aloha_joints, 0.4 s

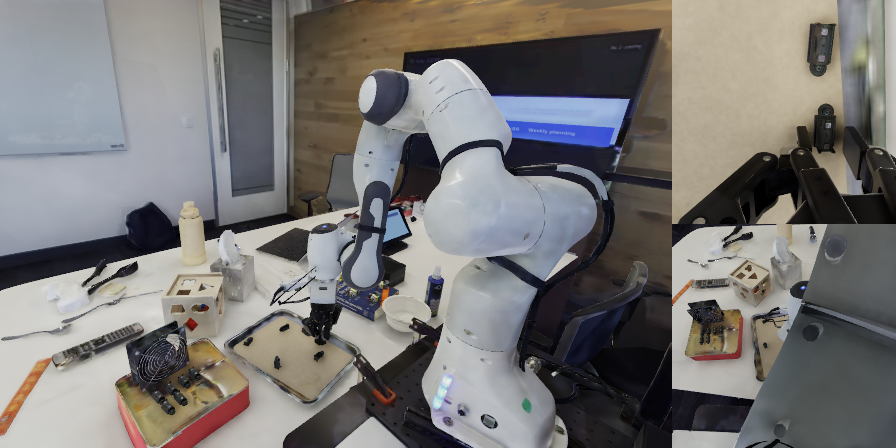R joints -27 49 7 -129 -71 172 -131, 422 -57 25, 0 -1 -100, 0 -100 1, 30. Camera -131 487 664, 65 -68 -35, -70 -71 6
[-0.463, 0.859, 0.129, -2.256, -1.244, 3.005, -2.288, 0.34]

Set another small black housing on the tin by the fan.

[-0.453, 0.876, 0.118, -2.241, -1.253, 3.021, -2.276, 0.34]
